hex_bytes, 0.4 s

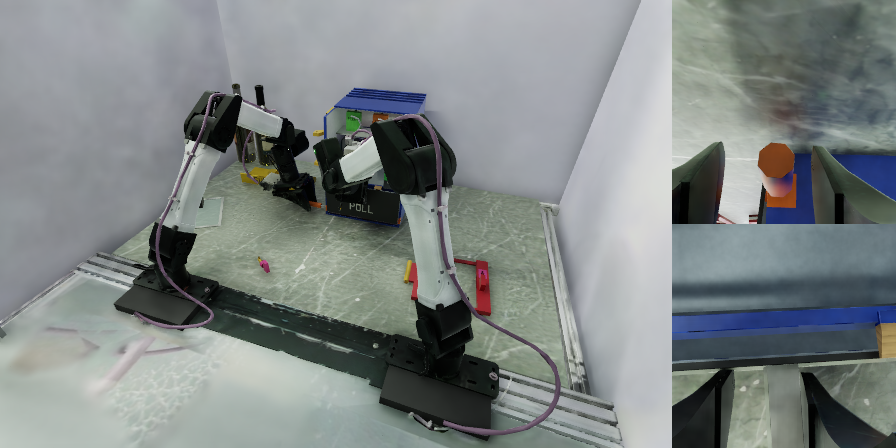R 63 528 885, 40 47 79, 91 -9 -40, 28. L -87 600 962, 23 97 -11, 34 2 94, 40. Camera 627, 0 58 82, 100 0 0

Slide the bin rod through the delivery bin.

800800800800800800AFC80281D7FA8047F5806B3E
